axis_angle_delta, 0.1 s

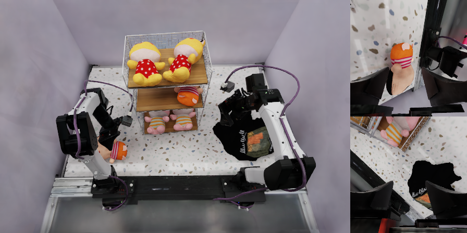R 259 -225 215, 31 48 -82, 68 -71 -16, 88. L 190 307 104, -45 -40 -80, -85 -7 51, 88. Camera -150 6 980, 47 0 -88, -1 -100 -1

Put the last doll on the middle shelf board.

right position: -0.2 0.1 -0.2; rotation: 0.82 -0.04 0.58 0.4; gripper: 8.8
left position: 0.0 0.0 0.0; rotation: 0.82 -0.31 -0.48 0.1; gripper: 8.9
